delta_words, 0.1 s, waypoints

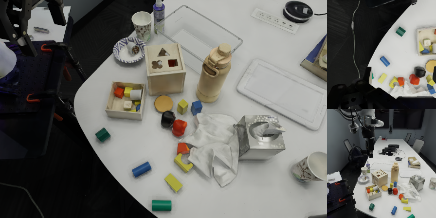R -203 269 274, -8 98 -17, 23 19 96, 88. Camera 745, 0 89 45, 100 0 0

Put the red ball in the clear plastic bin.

R right 40 down 60 tipaway 1 cw 4 tipright 1
